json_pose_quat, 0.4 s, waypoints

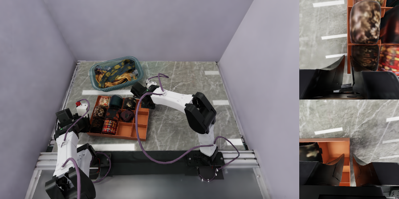R 306 0 66, 48 -9 -87, -13 -99 3, 25. L 185 352 51, 62 -8 -78, -10 -99 2, 15. Camera -119 10 858, 51 -2 -86, -1 -100 2
{"right": {"position": [0.306, 0.000, 0.066], "rotation": [0.031, 0.966, -0.058, 0.249], "gripper": 0.025}, "left": {"position": [0.185, 0.352, 0.051], "rotation": [0.028, 0.943, -0.045, 0.330], "gripper": 0.015}}

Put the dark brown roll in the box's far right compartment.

{"right": {"position": [0.313, -0.005, 0.114], "rotation": [0.015, 0.965, -0.058, 0.257], "gripper": 0.026}, "left": {"position": [0.189, 0.356, 0.074], "rotation": [0.021, 0.941, -0.047, 0.333]}}
